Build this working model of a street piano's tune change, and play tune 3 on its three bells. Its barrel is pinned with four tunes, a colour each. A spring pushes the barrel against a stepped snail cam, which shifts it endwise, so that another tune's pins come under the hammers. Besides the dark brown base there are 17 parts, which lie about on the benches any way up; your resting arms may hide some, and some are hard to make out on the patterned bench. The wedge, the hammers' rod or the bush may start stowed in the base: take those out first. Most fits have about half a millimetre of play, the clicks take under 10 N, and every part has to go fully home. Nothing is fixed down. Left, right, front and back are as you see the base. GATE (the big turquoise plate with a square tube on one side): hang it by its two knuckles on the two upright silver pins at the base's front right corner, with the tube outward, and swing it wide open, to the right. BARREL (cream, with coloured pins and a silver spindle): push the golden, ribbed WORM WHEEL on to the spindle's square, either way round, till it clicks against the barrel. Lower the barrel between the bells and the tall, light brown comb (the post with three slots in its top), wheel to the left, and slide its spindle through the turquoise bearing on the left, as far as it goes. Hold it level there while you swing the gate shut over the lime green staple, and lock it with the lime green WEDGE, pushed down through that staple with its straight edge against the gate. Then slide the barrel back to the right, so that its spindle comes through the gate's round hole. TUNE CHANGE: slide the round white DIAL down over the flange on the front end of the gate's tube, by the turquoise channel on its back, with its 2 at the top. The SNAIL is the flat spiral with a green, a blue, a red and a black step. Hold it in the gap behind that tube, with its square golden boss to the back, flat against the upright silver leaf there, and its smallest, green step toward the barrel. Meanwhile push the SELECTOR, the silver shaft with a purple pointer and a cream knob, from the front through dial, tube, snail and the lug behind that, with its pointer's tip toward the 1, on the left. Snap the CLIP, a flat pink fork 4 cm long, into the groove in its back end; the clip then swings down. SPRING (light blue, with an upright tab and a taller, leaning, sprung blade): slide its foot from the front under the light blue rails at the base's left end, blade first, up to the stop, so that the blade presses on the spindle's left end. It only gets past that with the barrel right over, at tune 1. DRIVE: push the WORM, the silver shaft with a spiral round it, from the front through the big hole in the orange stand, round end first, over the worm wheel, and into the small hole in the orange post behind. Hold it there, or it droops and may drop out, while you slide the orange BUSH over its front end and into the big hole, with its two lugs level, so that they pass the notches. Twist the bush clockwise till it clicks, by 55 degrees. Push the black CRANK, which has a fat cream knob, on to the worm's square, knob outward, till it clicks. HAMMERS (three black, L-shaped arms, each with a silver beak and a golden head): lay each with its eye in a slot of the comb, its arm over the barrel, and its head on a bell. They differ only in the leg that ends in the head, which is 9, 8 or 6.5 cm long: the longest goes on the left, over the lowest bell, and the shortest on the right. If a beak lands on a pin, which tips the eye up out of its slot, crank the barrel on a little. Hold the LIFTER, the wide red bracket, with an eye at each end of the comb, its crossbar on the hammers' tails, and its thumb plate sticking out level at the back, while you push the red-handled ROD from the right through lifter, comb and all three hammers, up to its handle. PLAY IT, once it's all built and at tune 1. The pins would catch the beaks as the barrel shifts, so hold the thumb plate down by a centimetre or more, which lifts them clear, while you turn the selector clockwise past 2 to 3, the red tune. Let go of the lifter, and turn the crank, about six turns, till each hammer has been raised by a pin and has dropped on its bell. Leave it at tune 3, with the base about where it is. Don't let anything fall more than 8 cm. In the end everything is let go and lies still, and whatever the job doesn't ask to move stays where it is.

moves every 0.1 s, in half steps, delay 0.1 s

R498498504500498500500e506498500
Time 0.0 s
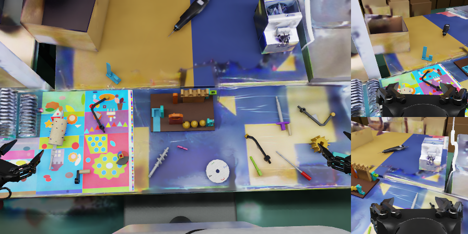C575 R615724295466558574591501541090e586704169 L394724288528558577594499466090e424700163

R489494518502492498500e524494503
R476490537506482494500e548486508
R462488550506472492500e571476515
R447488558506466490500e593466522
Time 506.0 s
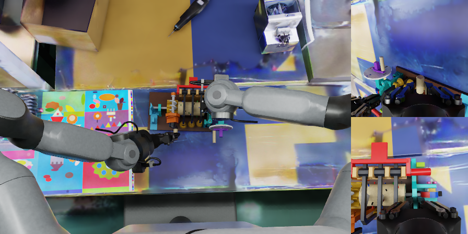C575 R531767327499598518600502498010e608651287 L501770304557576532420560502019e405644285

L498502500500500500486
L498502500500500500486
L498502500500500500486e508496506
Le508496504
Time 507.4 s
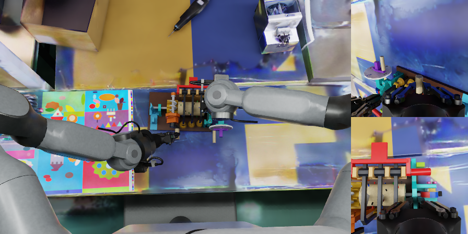C575 R531767327499598518600502498010e608651287 L503769305556576533419559502016e407643286

L510490498
L506494498
L506496498
L506496498
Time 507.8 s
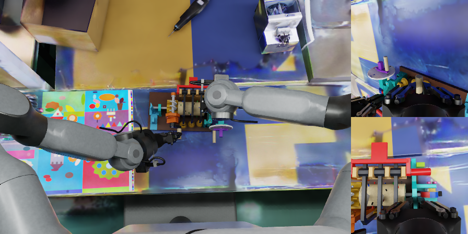C575 R531767327499598518600502498010e608651287 L504768305556576532419559502016e407642287

L506496498
L504496498
L504498500
hold
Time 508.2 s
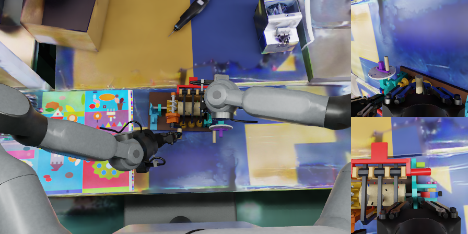C575 R531767327499598518600502498010e608651287 L504767305557576533420559502016e407642287

hold
hold
L508486498
L514474499
L508466498
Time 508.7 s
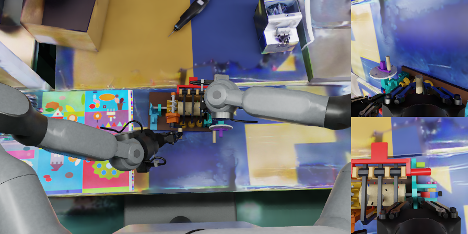C575 R531767327499598518600502498010e608651287 L505766305557576533420559502016e407641287

L502464498
L492466500
L486468499
L478472501
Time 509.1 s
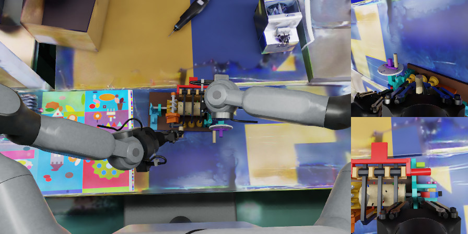C575 R531767327499598518600502498010e608651287 L505759304557576532420560502016e405636286

L474476501
L468484503
L464490502e463490472
L462498502e465498472
